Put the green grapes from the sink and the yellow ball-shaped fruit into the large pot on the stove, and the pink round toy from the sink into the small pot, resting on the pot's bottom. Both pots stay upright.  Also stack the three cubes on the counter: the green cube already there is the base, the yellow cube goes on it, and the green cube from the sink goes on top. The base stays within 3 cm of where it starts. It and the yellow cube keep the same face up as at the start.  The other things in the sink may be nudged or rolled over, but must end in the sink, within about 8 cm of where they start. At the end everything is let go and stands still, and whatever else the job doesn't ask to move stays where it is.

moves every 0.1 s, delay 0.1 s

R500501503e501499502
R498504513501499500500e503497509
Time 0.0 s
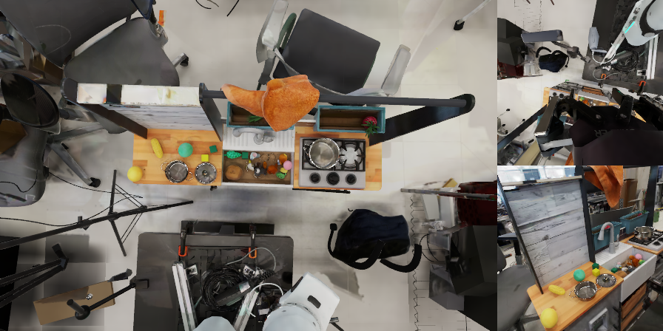C587 R526653179519597486403516484088e469574079

R496510528503499500500e505493519
R492517547505498500500e509490532
R487525566507498501500e512487547
R481534581508498501500e514486561
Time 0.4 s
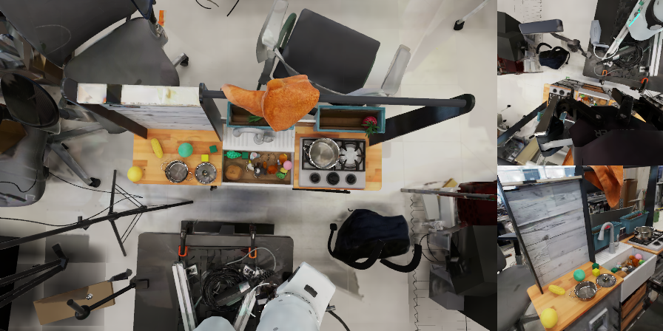C587 R525657189520598492403518482088e471573085

R476542594508499502500e515487575
R470550603509499503500e515490587
R464560609510499504500e513496597
R457570611511500504500e509504604
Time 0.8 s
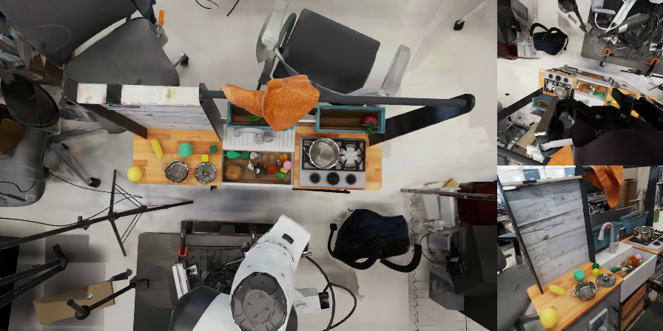C587 R518668212518598502404518481088e474570100

R450579609512501505500e505514608
R464559578508501504500e503514581
R460565574508502505500e501521581
R456571573510503506500e497530582
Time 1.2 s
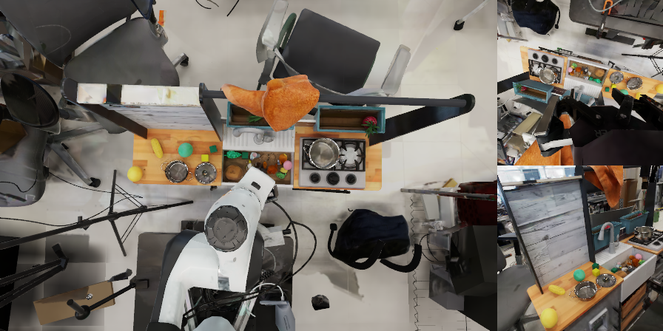C587 R503689239514598513403517481088e475572127

R444584576512504507500e491540589
R435599571512504508500e486551594
R455576551508504506500e488542570
R456578543508504505500e486549566
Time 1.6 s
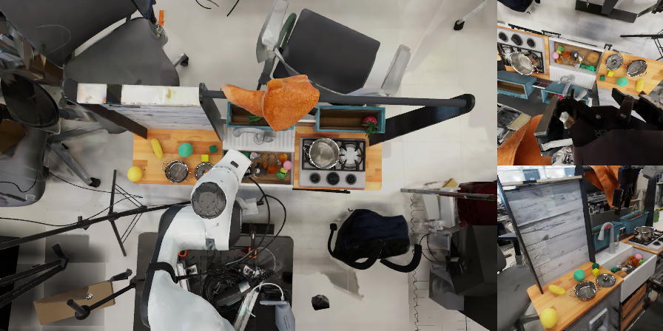C587 R484717259507597525402511484088e473583151

R456578538510505506500e484554561
R449584533511506507500e480561560
R446591524511507507500e477568558
R450590515510507506500e476571552
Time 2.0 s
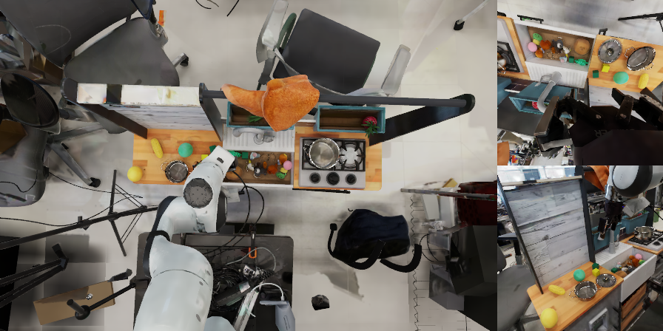C587 R470740266502594533401506489088e468598168

R457583509509507505500e477569543
R466571505508506505500e480562533
R474556503507506504500e483553525
R482541503506505503500e488541517
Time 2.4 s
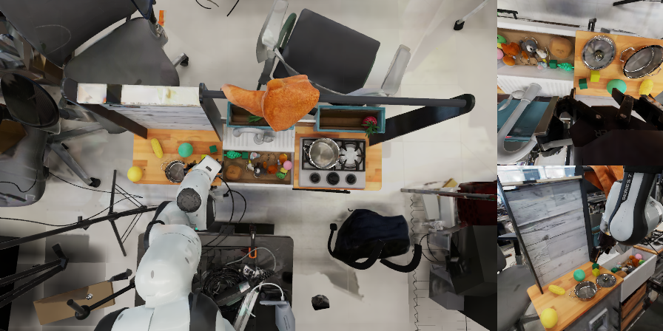C587 R457763265499592540400502494088e462615179

R489526505505504502500e491528511
R494512507504503501500e495517506
R497504507503502501500
R499499507
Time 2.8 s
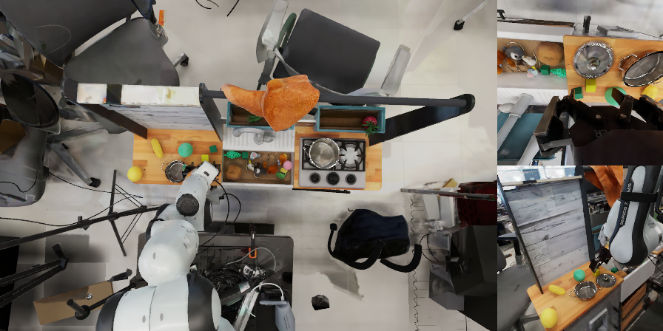C587 R455770264499590543400500497088e460623183

R500498506
R501499505
R501499504
R501500503
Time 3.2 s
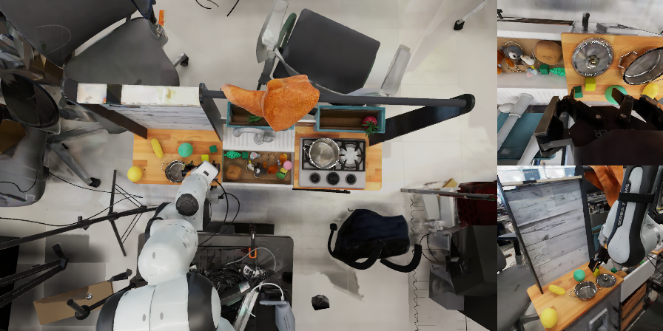C587 R454769265499590544400500498088e460623183

hold
hold
hold
hold
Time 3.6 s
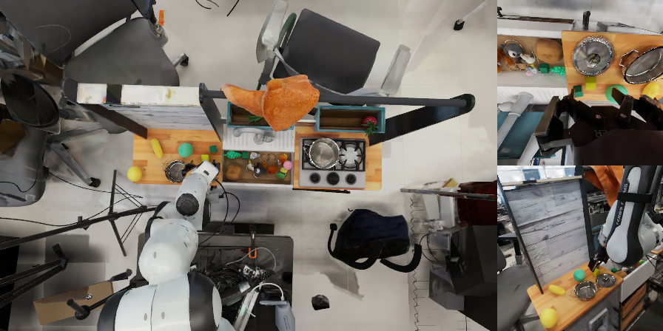C587 R455769266499590544400500498088e460623183

hold
hold
hold
R499504501500500500460
R500509503500500500460
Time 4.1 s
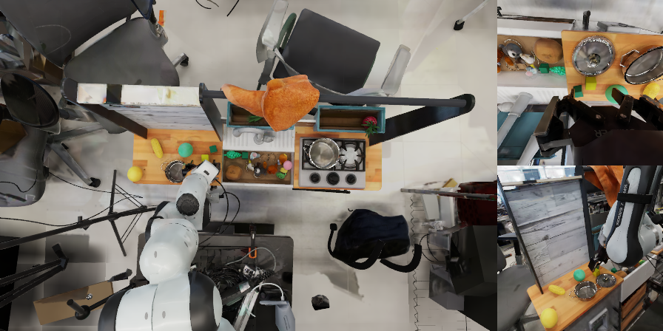C587 R455770266499590544400500497086e460624183

R500514505500500500462
R500517506500500500471
R500518507500500500481
R500516508500500500490
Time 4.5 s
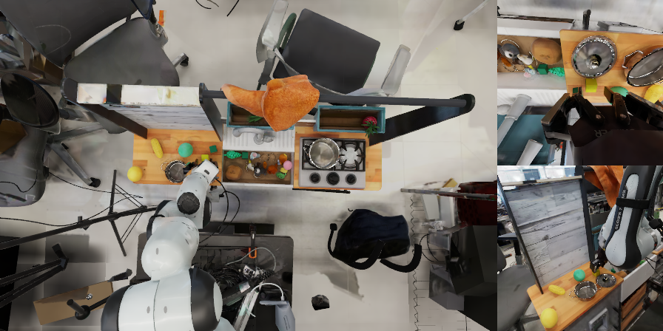C587 R455773267499590544400500497054e460627184

R500514508
R500512507
R500509506
R500508505
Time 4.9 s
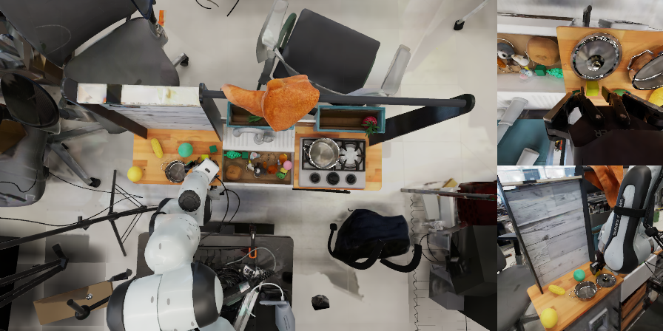C587 R454777269499590544400500498048e460631185

R500508505
R500508504
R500507503
R500505501
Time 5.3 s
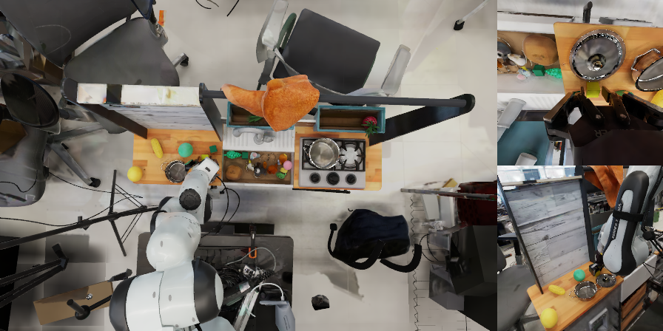C587 R454779270499589545400500498048e460633186

R500503501
hold
hold
hold
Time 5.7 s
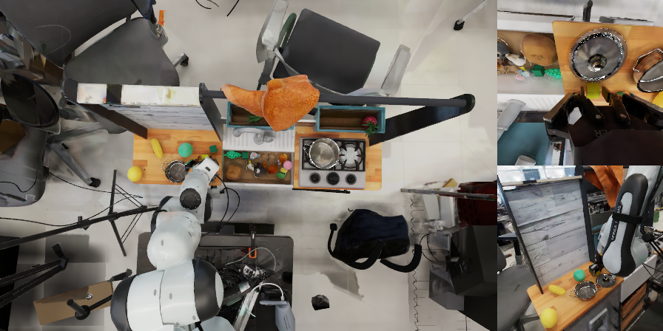C587 R454780270499589545400500498048e460634186

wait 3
R500500499499500500460
R500500499499500500460
R501500499499500500460
R501500499499500500464
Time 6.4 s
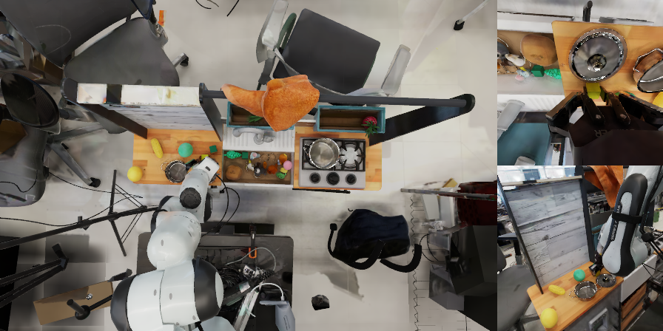C587 R454780270499590544400500498030e460634186

R501499499499500500470
R501499499500500500470
R501488498500500500470
R501478497
R504460498500498500490
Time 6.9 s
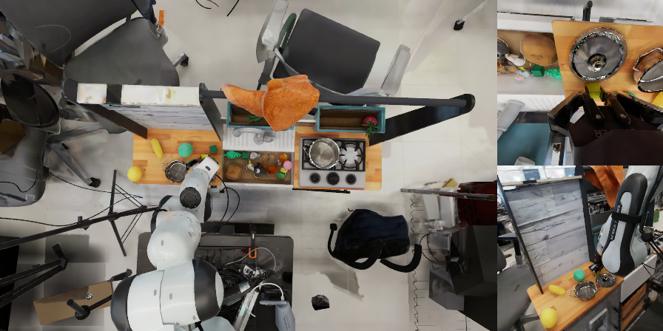C587 R454779271499590544400500498030e460632185

R508444497500496500490
R515444503499493499490
R521449508499489500490
R520468511499489500490
